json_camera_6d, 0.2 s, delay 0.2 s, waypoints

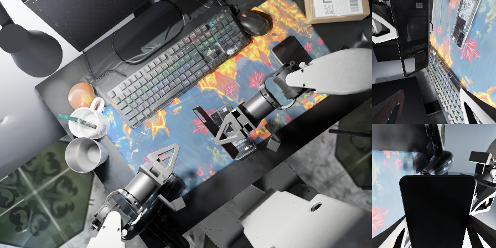R 91 32 751, -69 62 38, -35 18 -92, 73. L -33 72 745, 61 -67 41, -22 35 91, 70. Camera 904, 0 -7 -100
{"right": {"position": [0.091, 0.032, 0.751], "rotation": [0.639, 0.764, -0.092, -0.349, 0.181, -0.919], "gripper": 0.073}, "left": {"position": [-0.033, 0.072, 0.745], "rotation": [0.757, 0.649, -0.068, -0.222, 0.355, 0.908], "gripper": 0.070}}

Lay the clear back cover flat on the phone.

{"right": {"position": [0.102, 0.022, 0.769], "rotation": [0.610, 0.787, -0.097, -0.552, 0.333, -0.764], "gripper": 0.066}, "left": {"position": [-0.065, 0.063, 0.760], "rotation": [0.812, 0.580, -0.069, -0.345, 0.571, 0.745], "gripper": 0.052}}
